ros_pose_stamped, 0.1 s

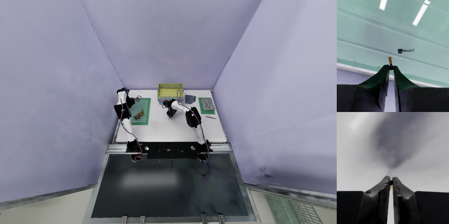R 324 -13 37, 11 -12 -99, -64 -77 2, 7. L 458 457 39, 4 -12 -99, -92 -38 1, 6. Camera -169 17 954, 52 -1 -85, -1 -100 1
right_pose: {position: {x: 0.3237, y: -0.0129, z: 0.0370}, orientation: {x: 0.937, y: -0.338, z: 0.074, w: 0.036}}
right_gripper: {position: 0.0067}
left_pose: {position: {x: 0.4577, y: 0.4570, z: 0.0394}, orientation: {x: 0.829, y: -0.555, z: 0.052, w: 0.039}}
left_gripper: {position: 0.0063}

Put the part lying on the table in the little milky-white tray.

right_pose: {position: {x: 0.3238, y: -0.0191, z: 0.0416}, orientation: {x: 0.937, y: -0.338, z: 0.073, w: 0.037}}
right_gripper: {position: 0.0006}
left_pose: {position: {x: 0.4554, y: 0.4516, z: 0.0461}, orientation: {x: 0.830, y: -0.554, z: 0.054, w: 0.036}}
left_gripper: {position: 0.0015}
